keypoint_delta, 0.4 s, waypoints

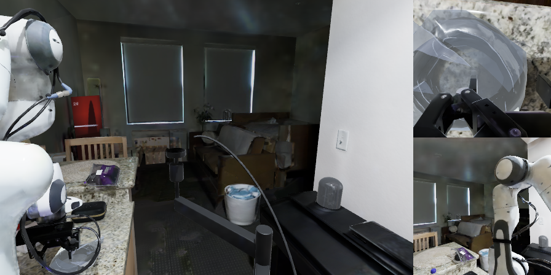R -494 547 607, -1 100 0, -94 -1 -35, 71. Camera 564, 0 20 98, 100 0 0

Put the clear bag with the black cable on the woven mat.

R495502500498500496505501503
